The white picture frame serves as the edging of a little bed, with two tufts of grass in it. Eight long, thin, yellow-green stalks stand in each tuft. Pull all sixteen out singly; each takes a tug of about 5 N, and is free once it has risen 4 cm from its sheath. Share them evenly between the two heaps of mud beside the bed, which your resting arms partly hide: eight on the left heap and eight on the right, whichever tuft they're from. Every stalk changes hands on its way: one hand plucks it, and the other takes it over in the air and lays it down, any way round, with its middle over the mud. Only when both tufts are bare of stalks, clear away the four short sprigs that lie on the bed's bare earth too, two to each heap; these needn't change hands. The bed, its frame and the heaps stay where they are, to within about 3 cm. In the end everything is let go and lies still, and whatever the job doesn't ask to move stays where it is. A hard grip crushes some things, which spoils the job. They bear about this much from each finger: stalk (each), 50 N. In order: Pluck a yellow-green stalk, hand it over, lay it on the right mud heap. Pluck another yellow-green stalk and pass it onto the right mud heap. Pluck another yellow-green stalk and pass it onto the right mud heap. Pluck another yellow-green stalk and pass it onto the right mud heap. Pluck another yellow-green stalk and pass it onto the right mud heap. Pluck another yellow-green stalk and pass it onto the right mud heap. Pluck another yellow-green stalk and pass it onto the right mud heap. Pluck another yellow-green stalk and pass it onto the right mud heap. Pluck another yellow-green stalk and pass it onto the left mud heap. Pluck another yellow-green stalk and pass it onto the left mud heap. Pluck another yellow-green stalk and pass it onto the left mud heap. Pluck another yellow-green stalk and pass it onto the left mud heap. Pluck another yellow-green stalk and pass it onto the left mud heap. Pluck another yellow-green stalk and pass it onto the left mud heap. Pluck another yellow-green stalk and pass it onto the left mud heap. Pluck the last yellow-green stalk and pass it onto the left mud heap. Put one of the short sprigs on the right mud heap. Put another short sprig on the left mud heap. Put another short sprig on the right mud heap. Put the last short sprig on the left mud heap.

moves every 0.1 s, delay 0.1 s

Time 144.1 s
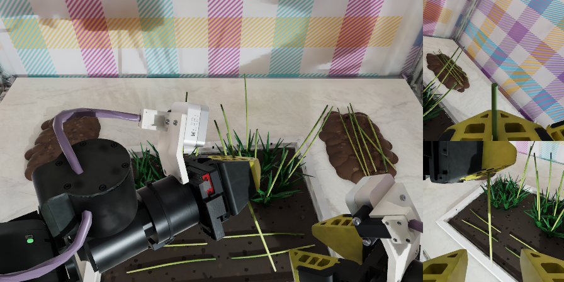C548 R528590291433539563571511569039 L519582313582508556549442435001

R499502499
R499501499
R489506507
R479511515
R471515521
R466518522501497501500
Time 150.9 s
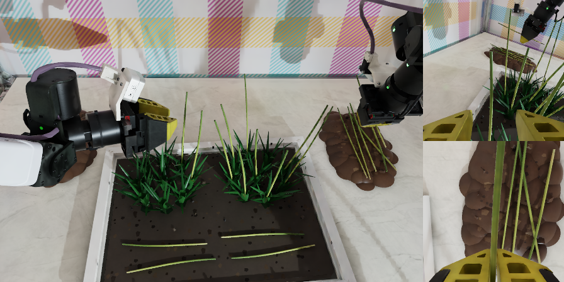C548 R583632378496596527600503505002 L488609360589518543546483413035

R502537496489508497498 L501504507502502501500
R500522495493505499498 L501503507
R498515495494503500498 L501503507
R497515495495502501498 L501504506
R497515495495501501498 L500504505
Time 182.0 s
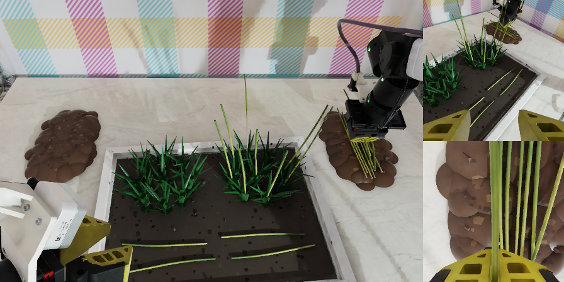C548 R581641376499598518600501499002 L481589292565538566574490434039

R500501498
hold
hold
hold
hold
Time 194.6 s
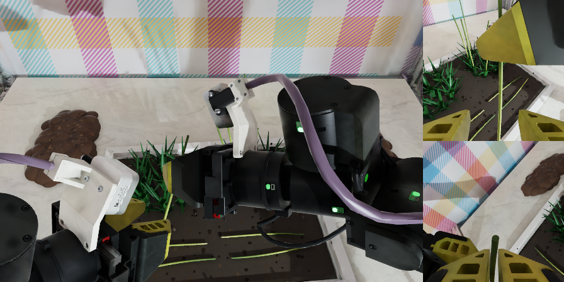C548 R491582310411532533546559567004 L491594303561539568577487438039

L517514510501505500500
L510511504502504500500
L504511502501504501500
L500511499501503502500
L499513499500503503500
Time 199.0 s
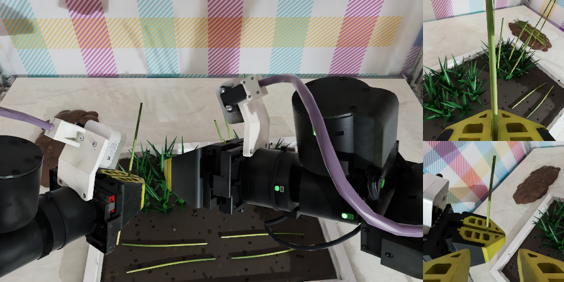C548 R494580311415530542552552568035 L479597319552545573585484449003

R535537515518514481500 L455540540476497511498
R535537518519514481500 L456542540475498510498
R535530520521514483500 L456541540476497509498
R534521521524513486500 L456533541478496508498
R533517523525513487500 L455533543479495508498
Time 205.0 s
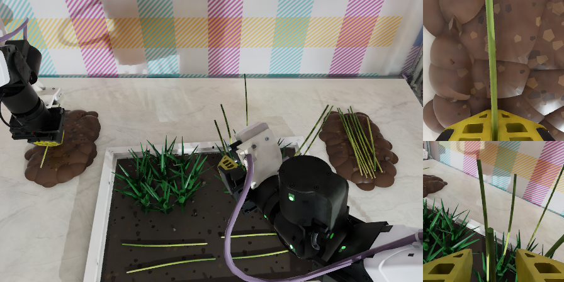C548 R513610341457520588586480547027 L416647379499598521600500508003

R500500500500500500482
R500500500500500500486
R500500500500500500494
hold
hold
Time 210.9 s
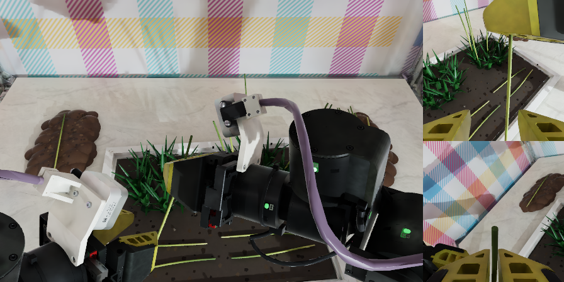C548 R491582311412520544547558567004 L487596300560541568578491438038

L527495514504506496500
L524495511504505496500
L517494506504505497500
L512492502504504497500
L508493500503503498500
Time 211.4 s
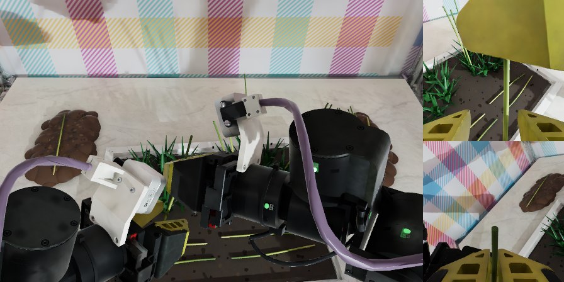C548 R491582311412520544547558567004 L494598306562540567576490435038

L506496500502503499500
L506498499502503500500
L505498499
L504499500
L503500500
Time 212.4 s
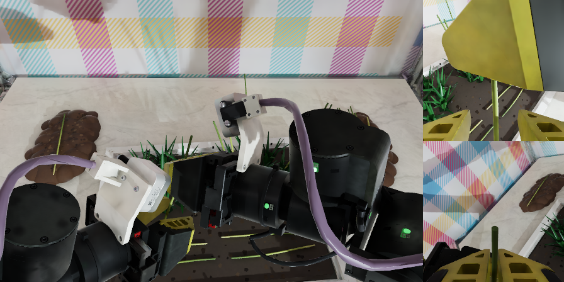C548 R491582311412520544547558567004 L495597306565538566574491433038

L500500500499499500491
L500500500500499500482
L499499500500499499482
L499499500500499499484
L499499500500499499489
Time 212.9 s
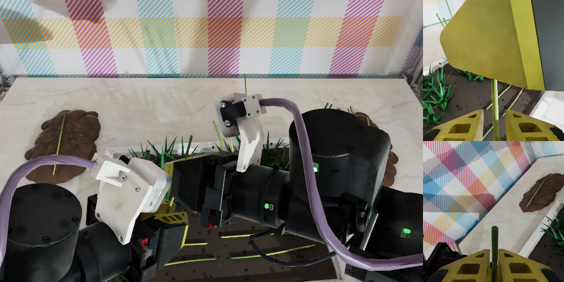C548 R491582311412520544547558567004 L496598306564538566574492433012

L500499500500500499494
hold
hold
hold
hold
L499499500500500500496
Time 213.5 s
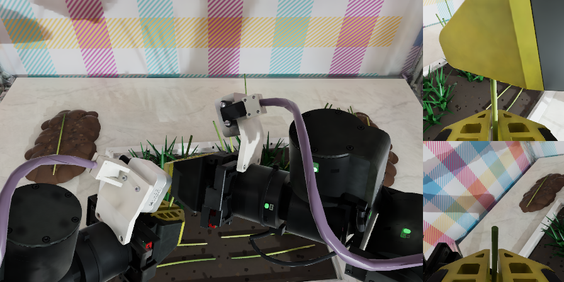C548 R491582311412520544547558567004 L496598306565538566574491433005

hold
hold
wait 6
R500501500499500500515
R500501500499500500515
R500501500500500500512
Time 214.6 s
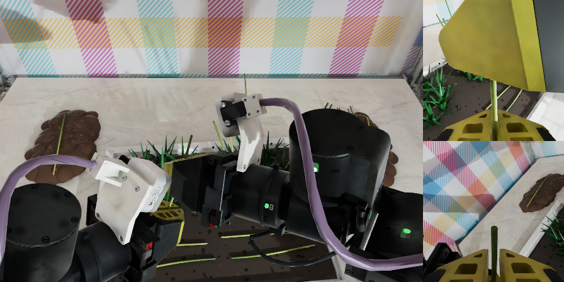C548 R491582311412520544547558567017 L496597306565538566574491433003

hold
L501503500
L501503500
R507500498502501498517 L488503507496497502498
R514499496504502497517 L476504514493495503498
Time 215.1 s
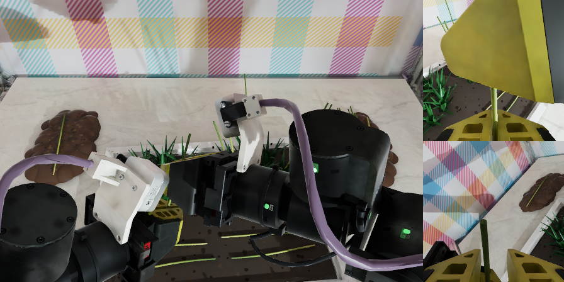C548 R491582311412520544547558567026 L495597306564538567574491434003

R527506501508504493509 L458510530488491506498
R536512507512505490500 L449512539485490507498
R541524517514507487500 L448516544482491507498
R544532525515508485500 L453522543480495508498
R543535526516507484500 L457527542479497508498
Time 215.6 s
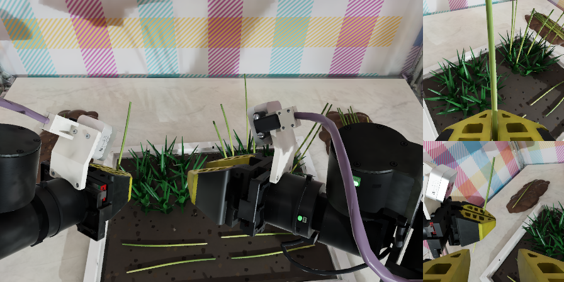C548 R504588314418522552556546569035 L471602326544553573589487456003

R542531525517505485500 L459528543479498507498
R539524523519503486500 L458528544479497507498
R537518522521501488500 L457521546481496506498
R535515522522500488500 L456521548481495507498
R535514523523500488500 L454524547481494507498
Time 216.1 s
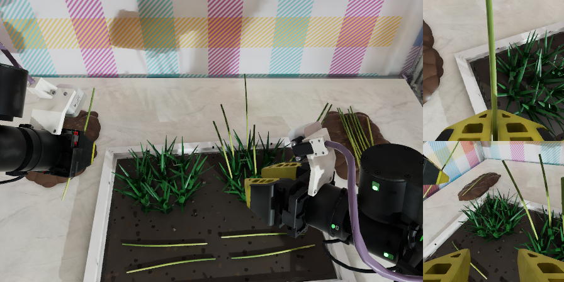C548 R522605324430530565571523566035 L449614349527575560596486475003

R525509527524500488500 L452527546479493507498
R516508532524500487500 L450530545478492507498
R501502533522500488500 L449532544477491508498
R494494533522501489500 L447536542476490509498
R490486529520501492500 L453546531475489509498
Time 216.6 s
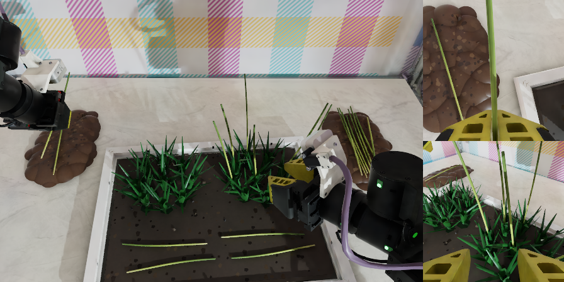C548 R529615335436529571574499567035 L428623374513588546599490492003

R490480528518503494500 L458554521474488509498
R492474522516502497500 L473555502475489508498
R495473518513502499500 L484550492478491506498
R498478514510502500500 L492534484483493504498
R498483512507502500500 L495519487488495503498
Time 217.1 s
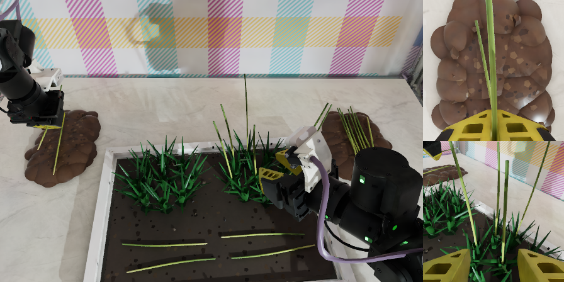C548 R527614339438525574574488566035 L418638383502596529600497504003

R498485511506502500500 L497511490492497502498
R498485511506502501500 L498510492493497501498
R498488508505501501500 L499512491493498501498
R499493505 L500512491493498500498
R500497502 L500511492494499500498
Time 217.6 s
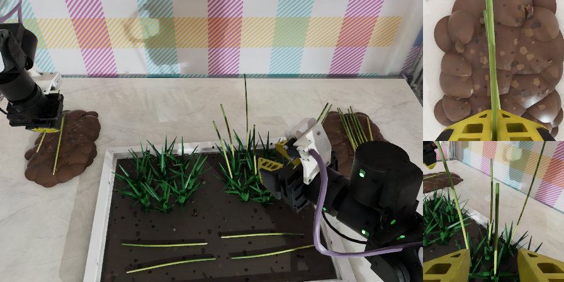C548 R526611341438520576575485564035 L417639382499597526600499507003

L500509493495499500498
L500505495497499500498
hold
hold
hold
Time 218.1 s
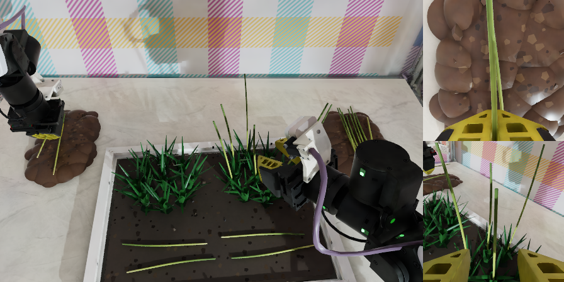C548 R526610342438519576575484564035 L417642380499598521600500508003

L501499501
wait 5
R496501504
R492502509
R489502513 L500503500
R488501515500500501500 L500507500
R488499515 L500511499
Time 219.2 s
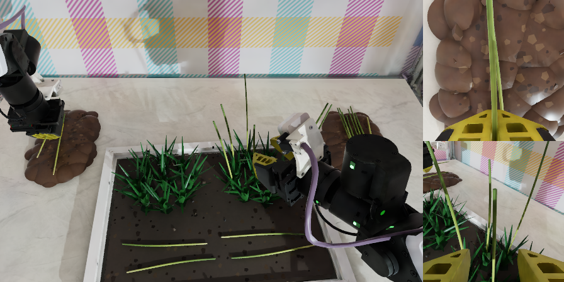C548 R524612345438521576575485565035 L417642380499598521600500508003

R488498515 L500516499
R490498512500501502500 L500518499
R491499510 L500519500
R495499505 L500515501
R498500502 L500514501
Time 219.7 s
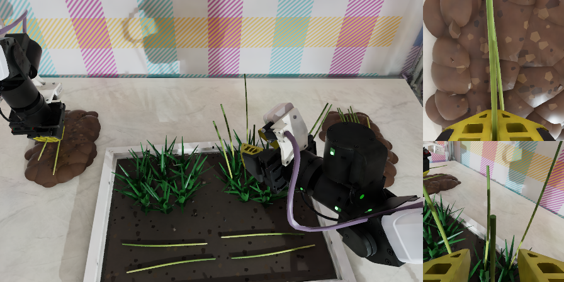C548 R520612350438521576574485565035 L417644380499598521600500508003

L500513500
L500513499
L500513499
L500513499
L500511499
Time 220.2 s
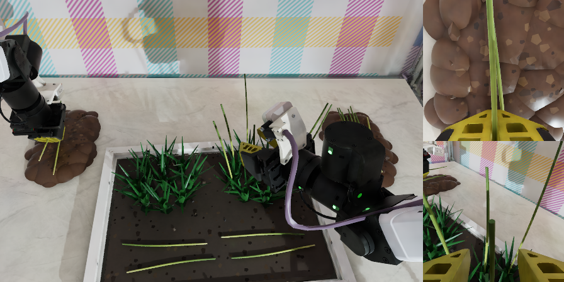C548 R520612351438520576575485565035 L417645380499598522600500508003

L500507500
L501507500
L501506499
L501505499
L501505499
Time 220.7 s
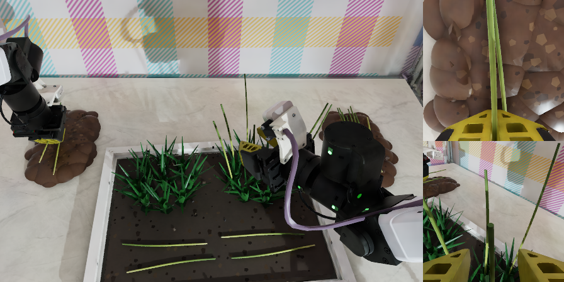C548 R520611351439520576575486564035 L416646380498597522600501508003

L502505499
L502505499
L501504499
L501504499
L501504499
L501504499
L501504499
L501504499
L501504499
L501504499
R500501500500500500491 L501504499
R500501500500500500491 L502504499
R500501500500500500482 L501504499
R500500499500500500482 L501504499
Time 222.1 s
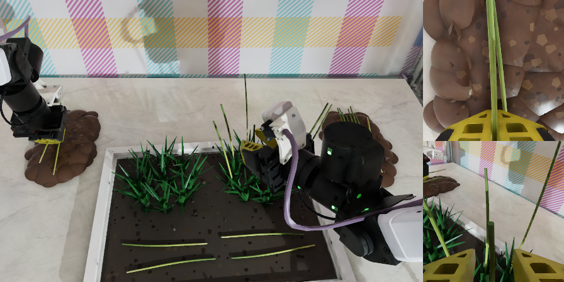C548 R520612351439520576575486564024 L416646380498597522600501508003

R500500499500500500486 L501504499
R500500499500500500494 L501504499
L501504499
L501504499
L501504499
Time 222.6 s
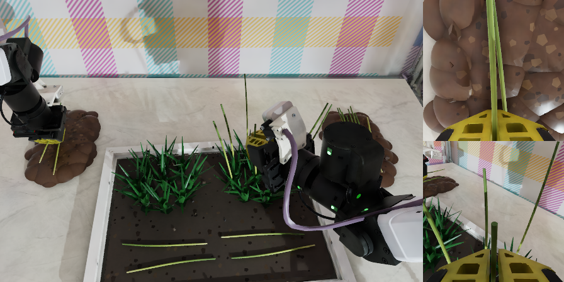C548 R520612351439520577576486564005 L416646380498597522600501508003

L501504499
R500500499500500500496 L501504499499501499518
L501504499499501499518
L503504499499501499514
L508504499
L508504499499502498500
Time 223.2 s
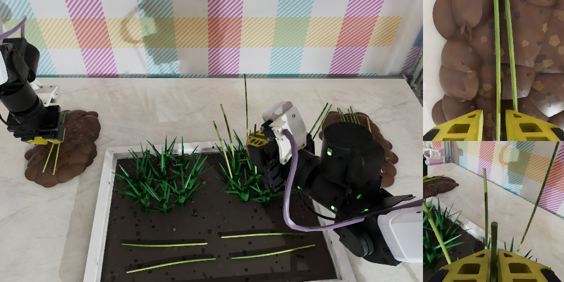C548 R520612351439520577576486564003 L414646380496597522599502510018

L508504499499502498500
R497481500506499503497 L509489498502505497500
R495462501512498507497 L510474497505507495500
R493440499514498508497 L520451484511512492500
R491418498516498509497 L530430471517517490500
R489398495516498509497 L544420452521519488521
R488386496515498508497 L550411452529519490521
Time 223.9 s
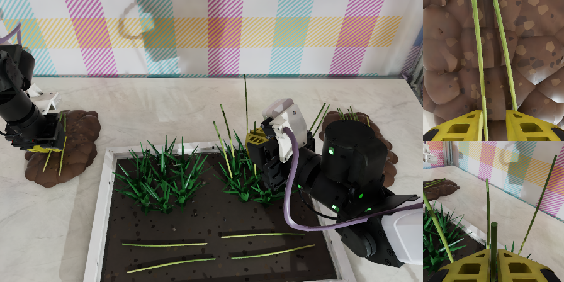C548 R518602349437514577575485564003 L421642368507597524600492501028

R497406482502497510497 L554414454533519491511
R507449467486494509497 L555422454533519491500
R494493454470490510497 L553431453531518491500
R474513447463486512497 L552435449530517490500
R455520443460484514497 L552435447530517490500
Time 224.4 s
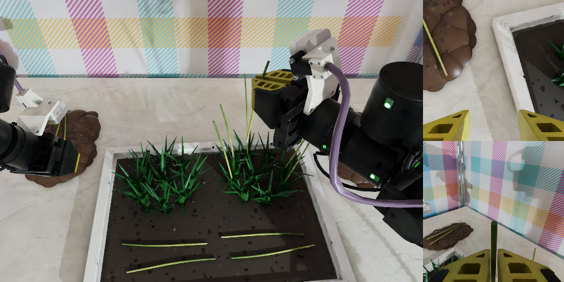C548 R514576337430506571571502571003 L442623342526585546596484477038

R450518444460485516497 L552435445530516489500
R455509449463489517497 L552437443529514489500
R459502455465492518497 L551440441527513488500
R469499468471496515497 L547442440526511488500
R475498479477498512497 L542444440525508487500
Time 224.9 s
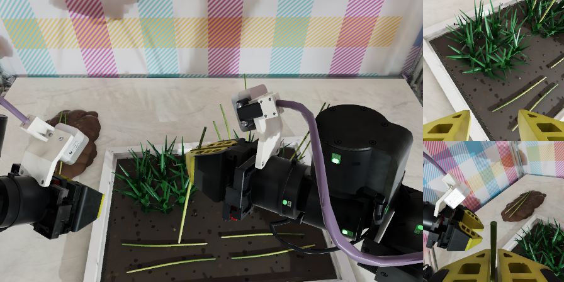C548 R495583314414519547550542575003 L464609318547567557585484449038

R486495494485501508497 L535448444523505487500
R494491502492503505497 L528451450521501487500
R498487507497503504497 L515455468518495487500
R499486507500503503497 L505459484516490487500
R499486506501502503497 L493463504512485487500
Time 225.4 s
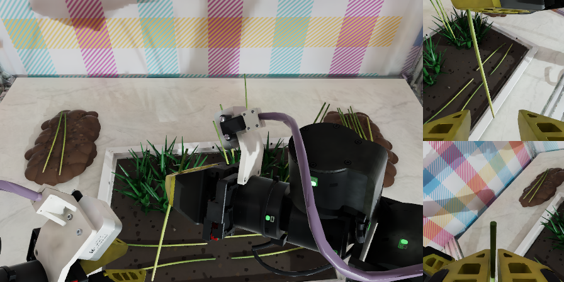C548 R491585309412521542546558567003 L485598289568551553565491425038

R499486506501502502497 L488466512509485487500
R499487505501502502497 L487469514506487488500
R499491504 L489472511505491489500
R500499503 L490473508505493490500
R501503502 L491473507504494490500
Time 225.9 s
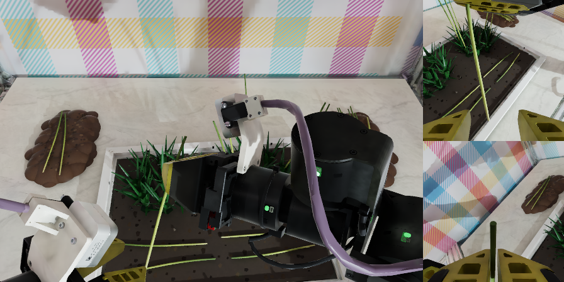C548 R491581310412518544546559567003 L484596290564546562572494431038

R501503500 L493476505504496490500
R500502499 L495479503503497492500
R500502499 L498484501502499494500
R501502500 L500491500
R501502500 L501495500
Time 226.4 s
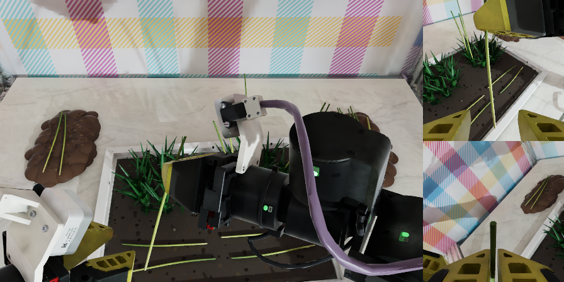C548 R490582310412519544546559567003 L482591292564538566574490434038

L501496499
L501497499
L501499499
hold
L501502499
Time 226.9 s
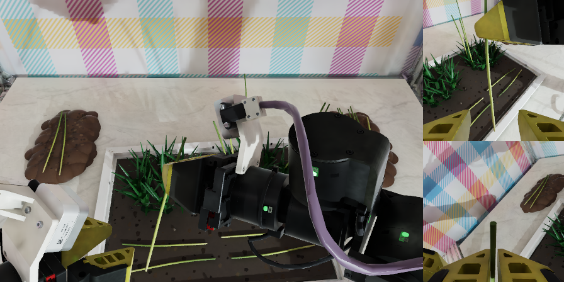C548 R491582310412519544546559567003 L482589292565537566574489434038

L501502498
L501502498
L501502499
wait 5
L507506511498499499500
L514511521497498497500
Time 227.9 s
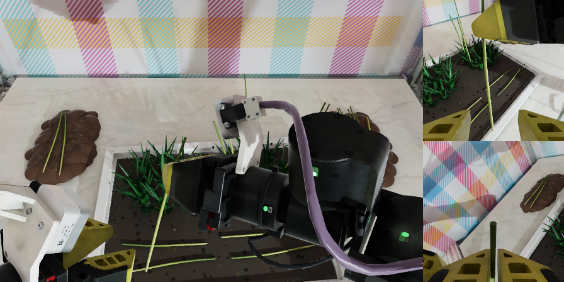C548 R491582310412519544546559567003 L482589292565537566574489433038

L520515528497498497500
L526519527497501497500
L528519521499503498500
L526515517500504497500
L522511513502504497500
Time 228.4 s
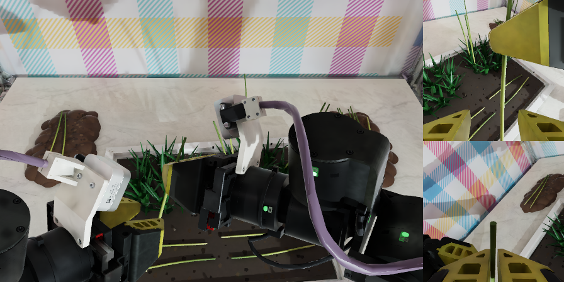C548 R491582310412519544546559567003 L490595303562540567577484438038

L517509512502503498500
L510507507502502499500
L505505503
L501505501
L500507501
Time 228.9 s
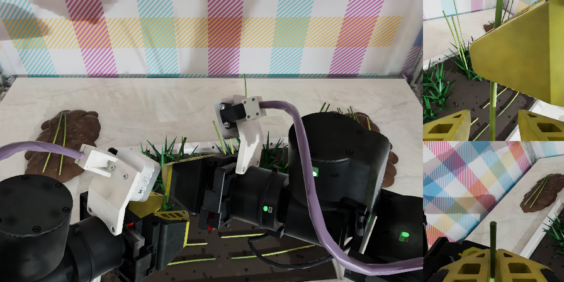C548 R491582310412519544546559567003 L494596306564539566576482437038

L499508500
L499509500
L499509500
L499506500
L499503501
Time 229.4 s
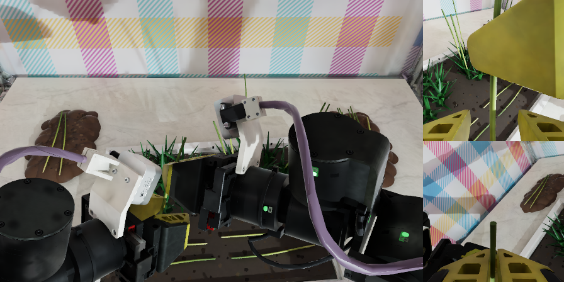C548 R491582310412519544546559567003 L494598306564539566575483436038

hold
hold
L500500499500500500491
L500500499500500500491
L500500499500500500482
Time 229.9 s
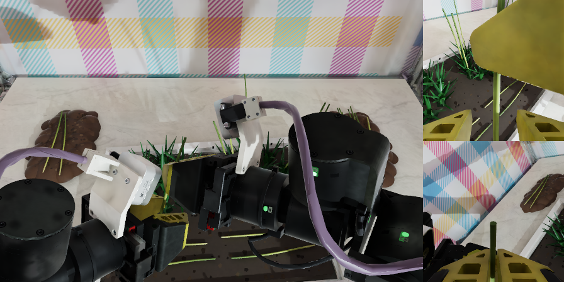C548 R491582310412519544546559567003 L494598307564539566575484436031

L500500499500500500482
L500500499500500500484
L500500500500500500489
L500500500500500500494
hold
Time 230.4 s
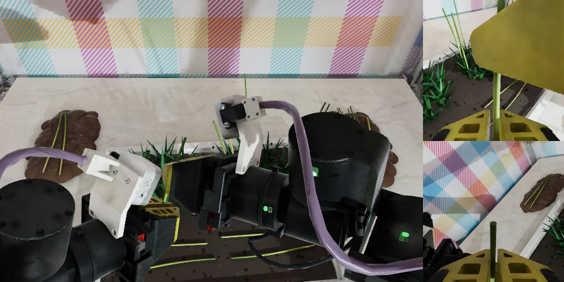C548 R491582310412519544546559567003 L494598307565539566575484436004

hold
hold
hold
L500500500500500500496
hold
hold
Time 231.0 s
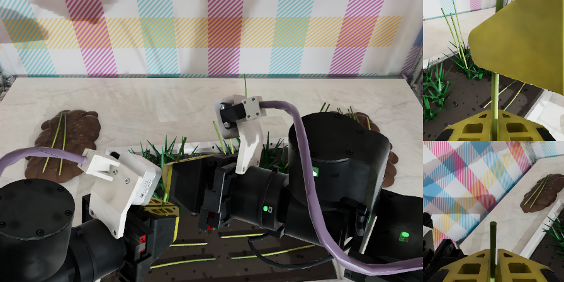C548 R491582310412519544546559567003 L494598307565539566575483436003

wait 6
R500500500500500500516
R500500500500500500516
R500500500500500500512
hold
hold
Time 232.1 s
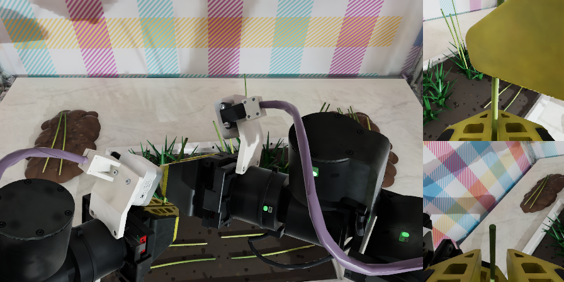C548 R491582310412519544546559567018 L494598306565539566575484436002

hold
R506500498503500498518 L486502509496497501499
R512500496505501496518 L472503517492494503499
R521506502510502492509 L453511533487491506499
R527512510514503489500 L444515541482491508499
R532525523518504485500 L443516547480492509499
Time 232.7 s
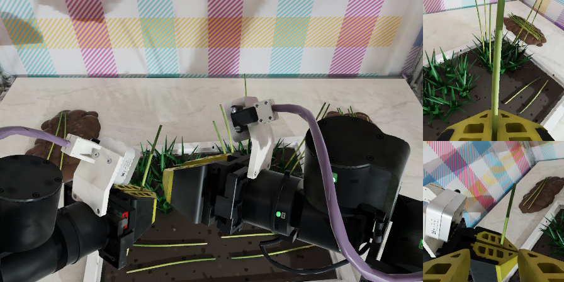C548 R496582310413518546549553570035 L479602319551548571585482451002

R533533531520504483500 L449520546478495509499
R532534533522503482500 L454525545477497508499
R528527531524500484500 L454529544476497508499
R524520531526498485500 L452524545477496507499
R521518533527497486500 L451520548479495507499
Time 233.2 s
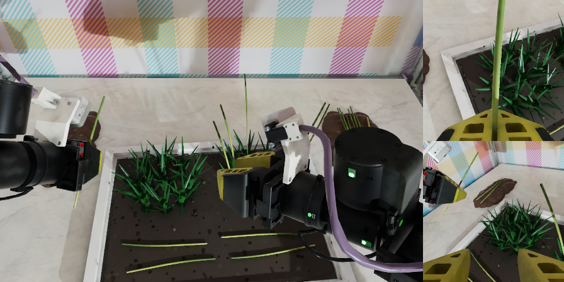C548 R510597322424527559565528571035 L456612341532571563594482472002

R512517533526497485500 L449522550479494508499
R505513533526497486500 L448525548477493508499
R494503529524497488500 L446528547476491508499
R489498528523498490500 L443530545475489509499
R487493524520498492500 L447540536474487511499
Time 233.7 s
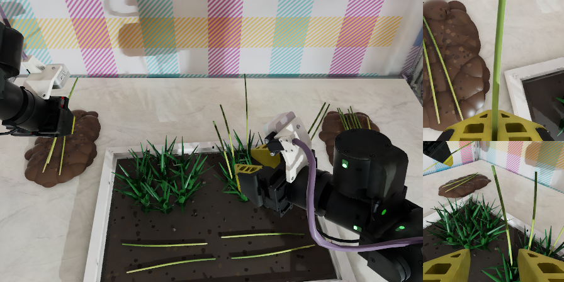C548 R516608334429527565567498574035 L434622368517586548599487489002

R486487523518500495500 L452549526472487511499
R489481518514500498500 L468552506473489509499
R491477516512501500500 L480548492476490507499
R493480512509501501500 L489531482482492504499
R493483510508501501500 L494514484488493502499
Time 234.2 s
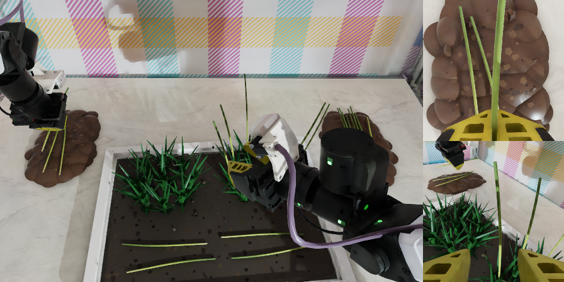C548 R514609338430525567565485574035 L419640381501596527600498503002

R494486509506500501500 L496504489492495501499
R493486509506500502500 L498502491493496501499
R495488508505500502500 L498503491493496500499
R497493505503500501500 L499504490493496500499
R498497502 L499507489493497500499
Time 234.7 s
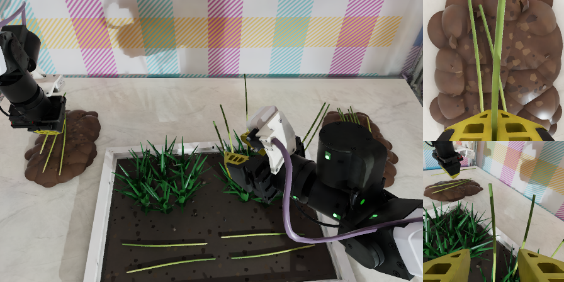C548 R512606341430520568566482573035 L418639381499597526600500506002

L500508489493498500499
L500506492495499500499
L500502496
hold
L501498501
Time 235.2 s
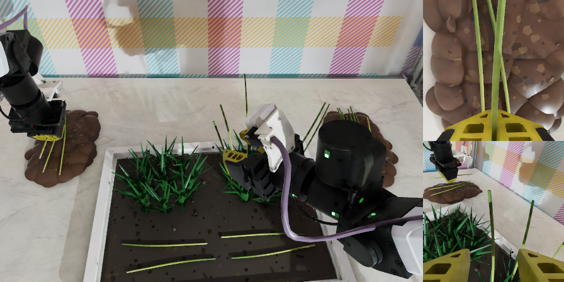C548 R512605341430520568566481573035 L418641378498598520600500508002

L501498502
L500498502
L499498502
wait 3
R496502503
R492503507
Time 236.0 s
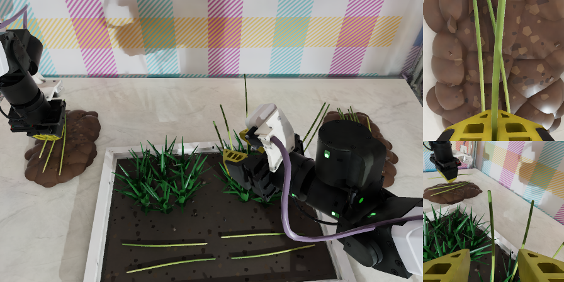C548 R512605341430520568566481573035 L418641378498598520600500508002

R488504510 L500503500
R487503511 L500507500
R487500512 L501512500
R487498512 L501516499
R489497510 L500519499
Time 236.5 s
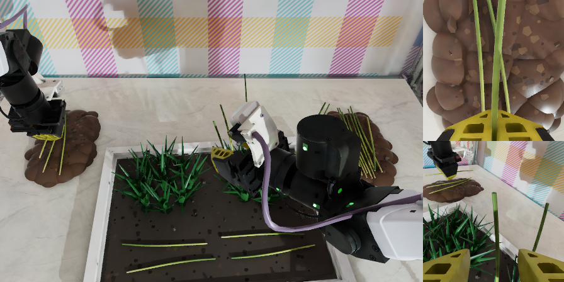C548 R507608345430522567565482574035 L418641378498598520600500508002

R491497508 L500520498
R495497505 L500517499
R498496503 L500515499
R499497501 L500513500
R499497501 L500513499
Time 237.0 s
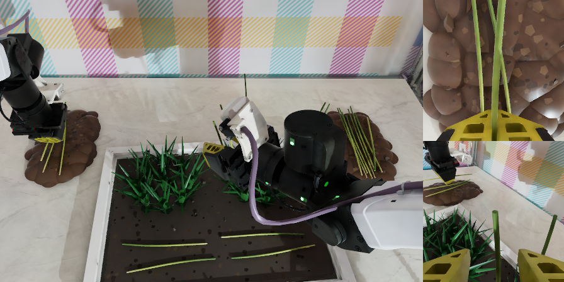C548 R504608347430522568565481574035 L418643378498598520600500508002

R500497501 L500513498
R500497501 L500513498
R500497501 L500511498
L500507500
L500503501
